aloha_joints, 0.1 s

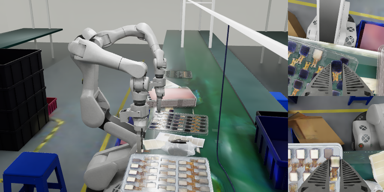R joints 58 -75 -160 -82 -81 73 -6, 383 -550 107, 1 0 -100, 3 100 0, 31. L joints -25 28 130 -103 -4 -12 -56, 443 73 56, 0 0 -100, -19 98 0, 31. Camera 526 -1767 831, -9 93 -34, 99 10 0
[-0.437, 0.485, 2.277, -1.790, -0.074, -0.205, -0.981, 0.26, 1.011, -1.306, -2.793, -1.429, -1.407, 1.272, -0.100, 0.26]

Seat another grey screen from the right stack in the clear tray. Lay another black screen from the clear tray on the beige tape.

[-0.434, 0.569, 2.272, -1.845, -0.195, 0.053, -1.011, 0.23, 0.924, -1.220, -2.737, -1.451, -1.140, 1.246, 0.115, 0.24]
